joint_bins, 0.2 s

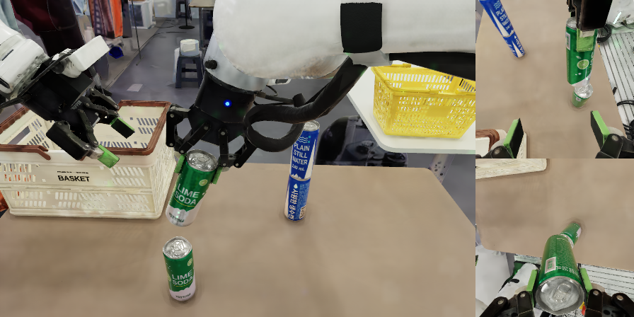R joints 33 -5 16 -110 16 120 46, 344 85 292, -1 33 -94, 1 -94 -33, 54. L joints -29 -32 21 -138 -36 113 94, 398 218 294, 0 -71 -70, -100 0 0, 87. Camera -80 20 609, 82 1 -57, 2 -100 2

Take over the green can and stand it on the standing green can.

138 155 140 163 90 93 162 41 134 125 140 134 138 112 134 255
